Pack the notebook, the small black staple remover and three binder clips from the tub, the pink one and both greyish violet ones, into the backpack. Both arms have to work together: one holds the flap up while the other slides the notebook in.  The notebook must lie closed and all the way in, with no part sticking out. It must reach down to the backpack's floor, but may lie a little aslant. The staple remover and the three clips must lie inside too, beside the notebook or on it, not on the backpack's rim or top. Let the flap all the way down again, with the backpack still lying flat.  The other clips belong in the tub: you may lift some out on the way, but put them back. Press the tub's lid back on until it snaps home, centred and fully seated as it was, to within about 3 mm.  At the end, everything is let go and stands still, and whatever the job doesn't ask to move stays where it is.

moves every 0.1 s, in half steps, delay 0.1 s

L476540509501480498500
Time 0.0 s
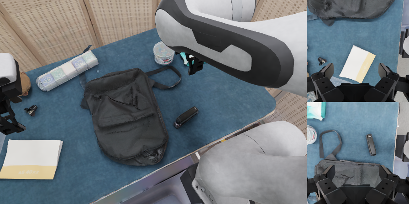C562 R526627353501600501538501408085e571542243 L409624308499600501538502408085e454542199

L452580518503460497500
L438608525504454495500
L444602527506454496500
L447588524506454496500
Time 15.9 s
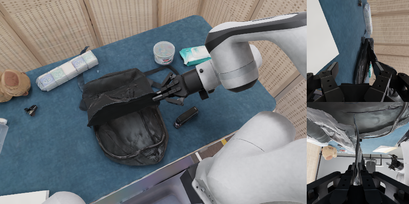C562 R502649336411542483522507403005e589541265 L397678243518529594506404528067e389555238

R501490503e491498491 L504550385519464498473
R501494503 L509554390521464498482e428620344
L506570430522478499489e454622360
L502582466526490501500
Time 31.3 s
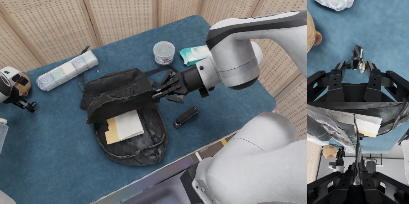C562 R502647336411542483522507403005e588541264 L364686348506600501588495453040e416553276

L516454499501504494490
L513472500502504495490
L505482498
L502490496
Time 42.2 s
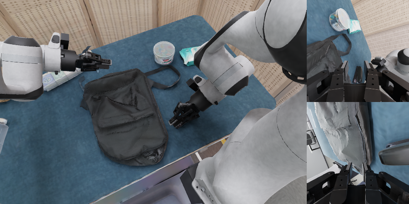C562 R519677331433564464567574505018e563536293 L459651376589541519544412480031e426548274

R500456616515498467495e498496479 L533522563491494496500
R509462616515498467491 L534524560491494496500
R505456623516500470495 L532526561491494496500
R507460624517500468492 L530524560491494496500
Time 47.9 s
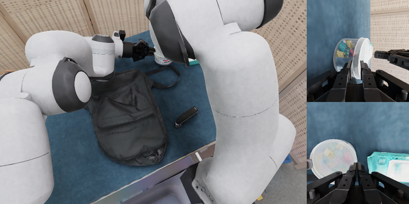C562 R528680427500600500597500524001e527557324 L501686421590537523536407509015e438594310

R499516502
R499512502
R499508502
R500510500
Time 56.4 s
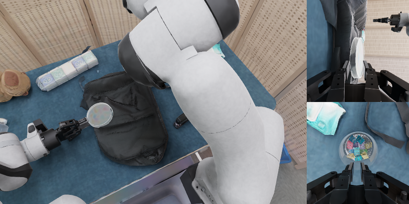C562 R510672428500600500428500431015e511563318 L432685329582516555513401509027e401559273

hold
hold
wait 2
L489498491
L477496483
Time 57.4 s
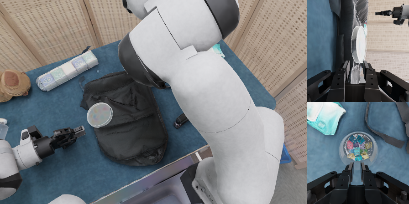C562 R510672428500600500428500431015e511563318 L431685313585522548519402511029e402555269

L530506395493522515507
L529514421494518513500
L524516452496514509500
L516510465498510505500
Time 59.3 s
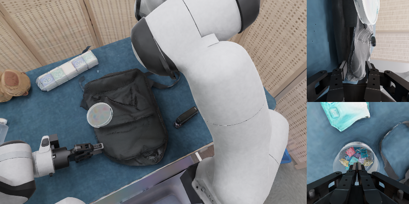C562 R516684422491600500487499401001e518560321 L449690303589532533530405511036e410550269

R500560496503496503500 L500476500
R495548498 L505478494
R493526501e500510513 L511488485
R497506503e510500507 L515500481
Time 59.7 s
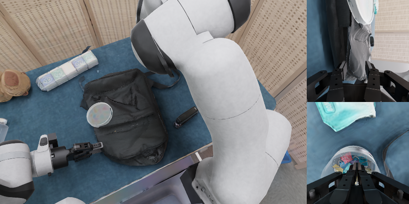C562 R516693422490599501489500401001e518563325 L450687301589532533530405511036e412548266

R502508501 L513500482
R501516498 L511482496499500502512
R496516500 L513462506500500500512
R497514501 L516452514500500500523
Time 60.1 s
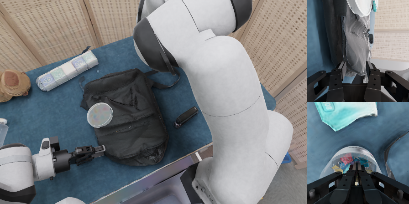C562 R516695422490599501489500401001e518564326 L452683300589533532531406511047e415546263

R499512502 L515456516500500500514
R500508500 L513462519500498500526
R500506500 L512460523500498500518
R495506498 L505462528500500500516
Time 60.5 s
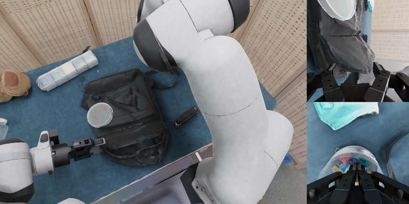C562 R516696422489599501489500401001e518565326 L455675303589533533531405511073e422540256

R487506494 L498466532498500499507
R481506494 L493476534499500497505
R478506490 L490484531
R486508492 L492492523
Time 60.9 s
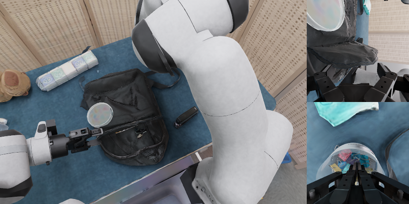C562 R513696421489599501489500401001e517565326 L454669309589532532530405512079e426538252

R496508494 L495494515
R499492497498504499499 L499498508
R500478500499510497499 L500500504
R498470505498530495514
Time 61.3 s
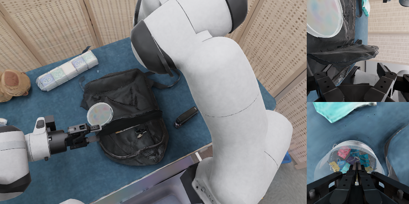C562 R513695422490599501485499401001e516565325 L453669311589532532530405512079e426538252

R496470509497546492500
R494478508496550489506
R494480513496550489500
R497480512497544492500
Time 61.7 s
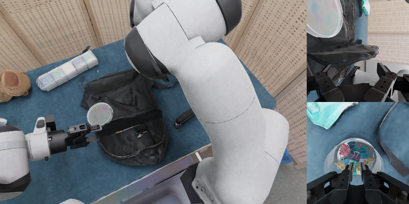C562 R511690424496600501451499413010e513565322 L453669311589532532530405512079e426538252

R500482509496538494505
R502488505498528495505
R498492504498518495500
R497496501499508497500e502498501
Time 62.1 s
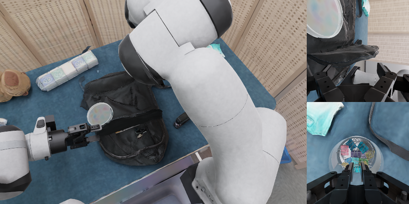C562 R511687425500600500433500426015e511566322 L453669311589532532530405512079e426538252

Re506496501
hold
hold
hold
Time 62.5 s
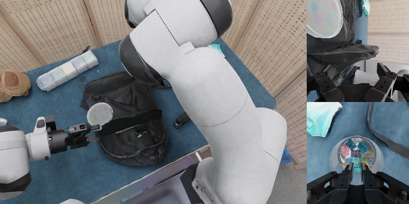C562 R511687426500600499433500426015e511567322 L453669311589532532530405512079e426538252

hold
hold
hold
hold
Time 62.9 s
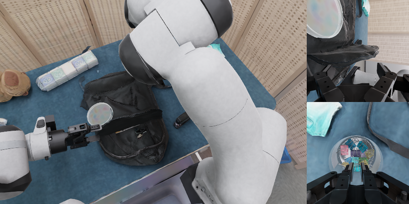C562 R511687425500600500433500426015e511566322 L453669311589532532530405512079e426538252

hold
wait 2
R513520495510502502513
R524540491517504506513
R518548489513502506509
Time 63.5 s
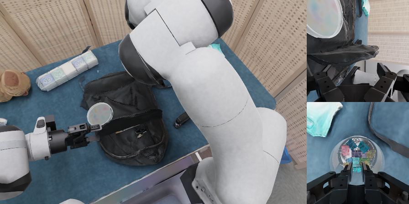C562 R513690425499600506432503427027e511566322 L453669311589532532530405512079e426538252

R502538495
R491516509
R498514505
R503510499496500498500
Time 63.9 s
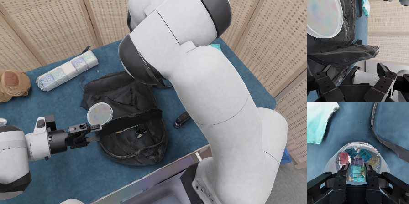C562 R514695424498600507432504427028e510567322 L453669311589532532530405512079e426538252

R503508497495500496500
R507506494490500489500
R510504493487502485500
R503500497491502491500
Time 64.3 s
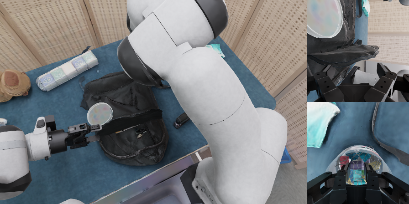C562 R515696422504600501432503427028e509569323 L453669311589532532530405512079e426538252

hold
R499500506503500503500
R492498507506500505500
R491498505505500504500
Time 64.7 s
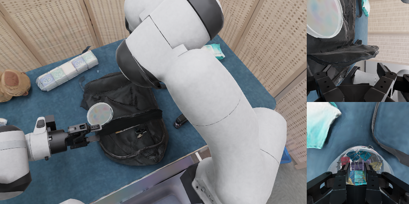C562 R515696424503600502432504427028e508570323 L453669311589532532530405512079e426538252

hold
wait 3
R503502499
R507504499502498496500
R505508498
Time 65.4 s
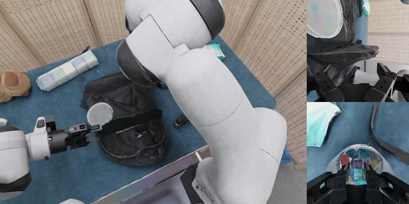C562 R515696423503600503432504427028e509569323 L453669311589532532530405512079e426538252

R503512499
R498510499497500503500
R496508498492502507500
R496508498493500506500
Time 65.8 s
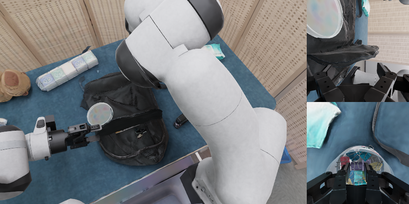C562 R515697423502600501432502427028e509570323 L453669311589532532530405512079e426538252

R496506498
R499506497500500500472
R499506497500500500472
R499506497500500500476
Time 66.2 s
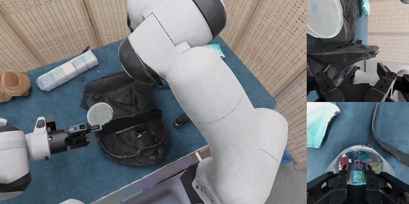C562 R515697423501600500432500426022e510570324 L453669311589532532530405512079e426538252

R499506497500500500478
R499506497500500500478
R499506497500500500478
R499506497
R499506497
R499506497
R499506497
R499490497
R499474497
R497430497
R499394497
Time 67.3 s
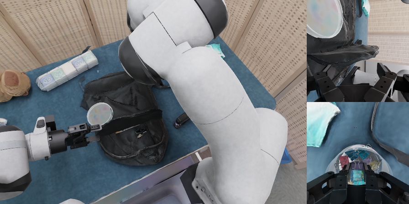C562 R515692423501600500433501426022e511566321 L453669311589532532530405512079e426538252

R489380491
R484390486
R487442490
R498484495
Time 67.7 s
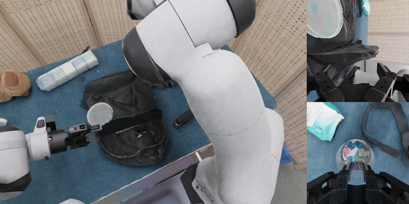C562 R511670422500600500433500426022e515558315 L453669311589532532530405512079e426538252

R509510500
R504504502
R497496503
R500496500
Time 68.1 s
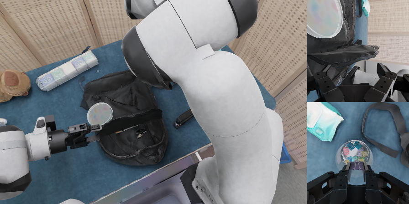C562 R512671422501600500433501426022e515557314 L453669311589532532530405512079e426538252

Re510494502
hold
hold
hold
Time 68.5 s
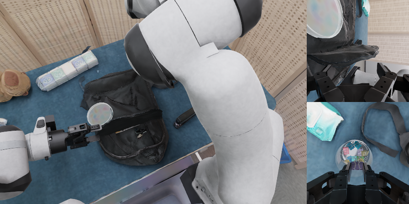C562 R512671421501600500432500426022e516557314 L453669311589532532530405512079e426538252

hold
hold
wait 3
R495486447
R492472391
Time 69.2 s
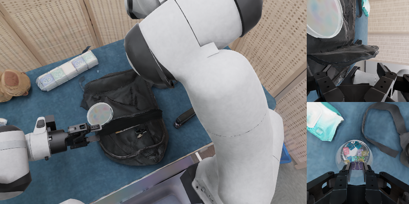C562 R512671420501600500432501426022e519553310 L453669311589532532530405512079e426538252

R488462352501500498490
R490462357
R498462385
R499476420
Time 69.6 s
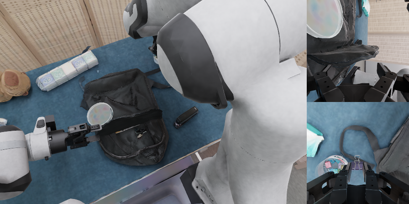C562 R509663391503600500433502426022e537541297 L453669311589532532530405512079e426538252

R502486428e678482511
R504486447
R493472409503500499490
R497470382
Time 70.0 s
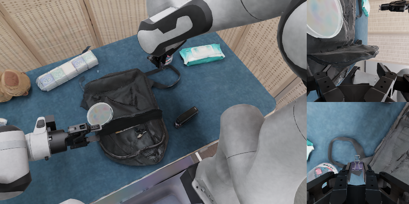C562 R509660378502600500432501426022e568538293 L453669311589532532530405512079e426538252

R489468361503500497490
R487472364
R472480373
R457484373499502497490e528508458
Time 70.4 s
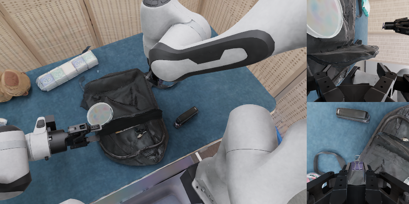C562 R505654350503600502433503426022e588541285 L453669311589532532530405512079e426538252

R438492380e492494470
R428498384
R414506395501500498490
R410510399e426472495
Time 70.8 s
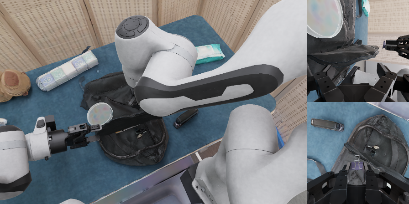C562 R490653326504600502432504426022e585540280 L453669311589532532530405512079e426538252

R416538414e394466487
R428562426
R465596462
R487608485
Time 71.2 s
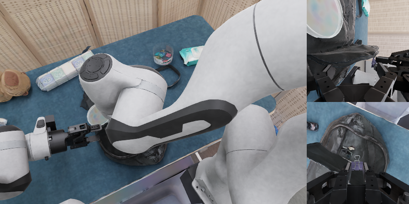C562 R476664311505600503433505426022e566535281 L453669311589532532530405512079e426538252

R505618502e379498506
R505616504e368508510
R503586499
R500556500
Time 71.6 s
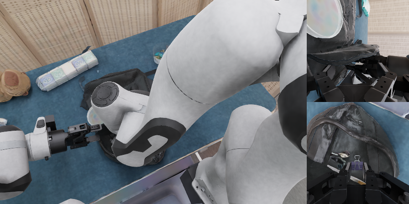C562 R477688311505600502432505426022e545535283 L453669311589532532530405512079e426538252

R498516499
R498504499
R500500500498500499514
R500500500498500499511
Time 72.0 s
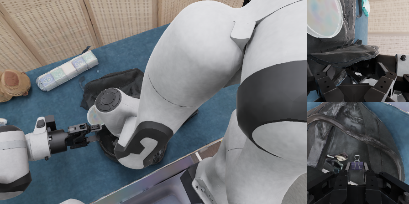C562 R477689311504600502432505426022e539537284 L453669311589532532530405512079e426538252

R501500498499500497511
hold
hold
hold
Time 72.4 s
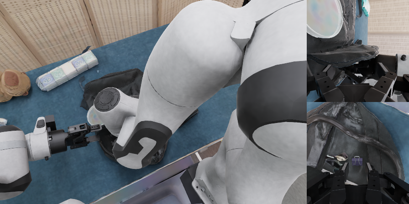C562 R477689311505600502433505426034e542536284 L453669311589532532530405512079e426538252

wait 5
R497444501
R494388499
R498346499
R504356500
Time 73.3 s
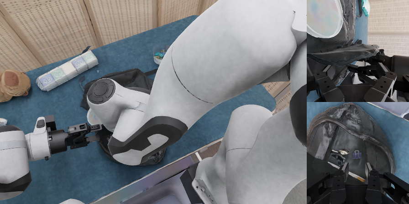C562 R476670311505600502432505426033e556535279 L453669311589532532530405512079e426538252

R532398530500488500500e598510450
R559420560500478500500e585516449
R592458588497472501500
R594480589497468501500
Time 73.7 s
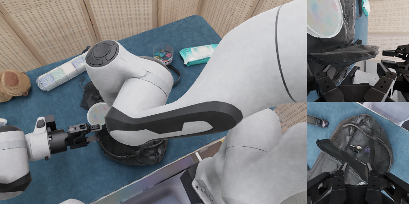C562 R486653323505600503443505418034e576537272 L453669311589532532530405512079e426538252

R587500599497468501500
R579502606497466501500
R560506613497460501500
R546514616499454502500
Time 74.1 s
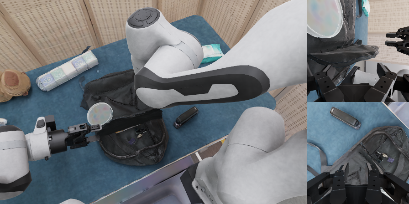C562 R503653344504600502466503406034e580538273 L453669311589532532530405512079e426538252

R525524619497450501494
R516528619497448501494
R503532624497446501493
R498534624497448503500
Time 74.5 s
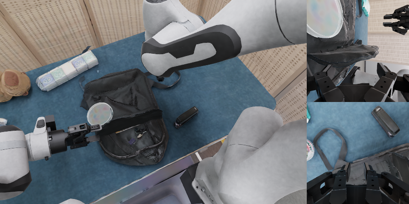C562 R508658370503600503505503400026e566536285 L453669311589532532530405512079e426538252

R497536626497448503495
R497532622497450503500
R495520574497468503500
R498522582497466503500
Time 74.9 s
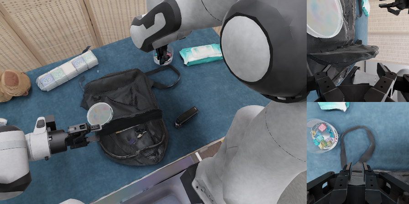C562 R509665393502600502536501407021e542539299 L453669311589532532530405512079e426538252

R500526601497454503500
R502534622497454503493
R495534603495460502493e449558582
R488514560496472505500e489532552
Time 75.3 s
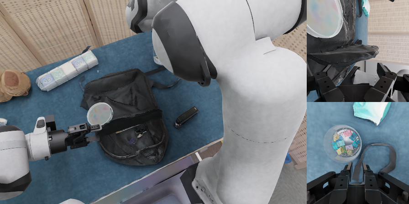C562 R510672413502600501564499423014e527548310 L453669311589532532530405512079e426538252

R496502542498482505500
R497504516499492502500
R489504504
R493500497
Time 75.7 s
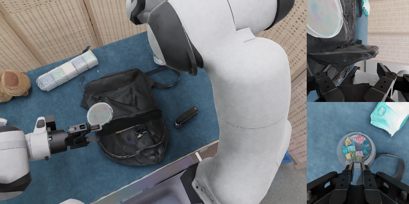C562 R510672419501600500569499428014e526552316 L453669311589532532530405512079e426538252

R496498498
hold
hold
hold
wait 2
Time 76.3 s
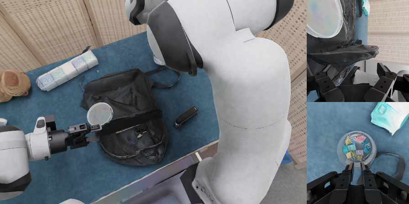C562 R509672419500600500569500428014e525552317 L453669311589532532530405512079e426538252

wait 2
R505512504495516496500
R507524508489534491500
R509534513486540487500
R506532516488540488500
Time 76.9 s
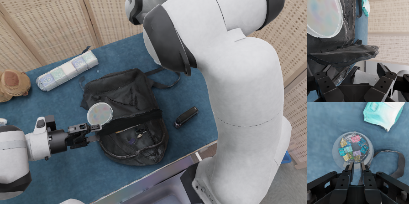C562 R510677419505600493553492416014e523556319 L453669311589532532530405512079e426538252

R508528512488540488500
R510526511487540490500
R507532510489534491500
R506538505491528491500
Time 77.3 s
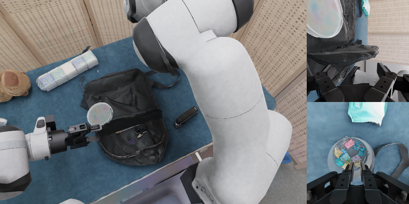C562 R512683421508598483526482405014e517564325 L453669311589532532530405512079e426538252

R505548494496514494500
R503554488
R503540488
R504522495
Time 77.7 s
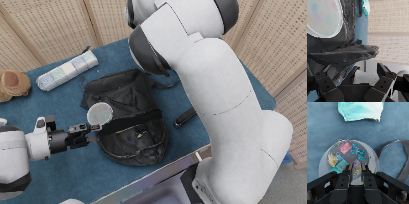C562 R513693418510598481520479404014e515569328 L453669311589532532530405512079e426538252

R501510503
R502512501
R503518499e505506509
R501518498
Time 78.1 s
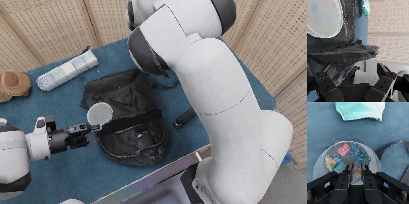C562 R513695418509598481520479404014e515570329 L453669311589532532530405512079e426538252

R503516497
R503512499
R501510498
R503508499
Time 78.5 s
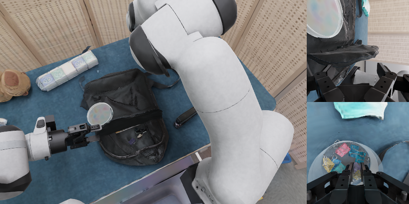C562 R514696418509598481520480404014e515570330 L453669311589532532530405512079e426538252

R506508501
R511508505
R516508509
R519508511
R512506508
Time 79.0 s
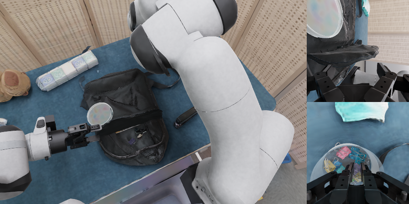C562 R515696419509598481520480404014e516570330 L453669311589532532530405512079e426538252

R505506502
R500494504
R497482507500498500500
R493472506506480505500
